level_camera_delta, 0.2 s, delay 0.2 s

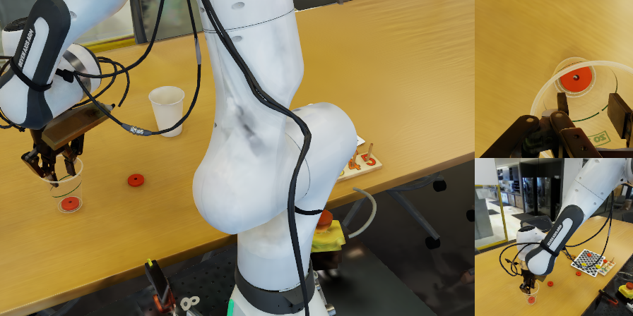R -373 744 879, 0 100 0, -61 0 -80, 41. Camera 832, 0 62 78, 100 1 0

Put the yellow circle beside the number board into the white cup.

R503453500500500500501
